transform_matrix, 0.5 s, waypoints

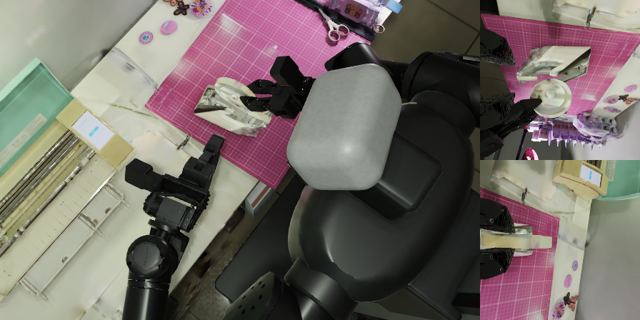R 364 -146 181, 76 16 -63, 21 -98 1, 18. L 323 8 222, 20 -76 -62, 15 -60 79, 38. Camera 94 226 1216, 16 -21 -96, -79 -61 0
right matrix: 0.615 0.210 0.760 0.364 0.139 -0.978 0.158 -0.146 0.776 0.009 -0.630 0.181; gripper: 0.018
left matrix: 0.967 0.153 0.204 0.323 0.255 -0.597 -0.761 0.008 0.005 0.788 -0.616 0.222; gripper: 0.038

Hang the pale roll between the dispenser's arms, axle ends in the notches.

right matrix: 0.623 0.212 0.753 0.370 0.142 -0.977 0.158 -0.146 0.769 0.008 -0.639 0.143; gripper: 0.000
left matrix: 0.967 0.154 0.203 0.323 0.255 -0.597 -0.761 0.008 0.004 0.787 -0.617 0.223; gripper: 0.039
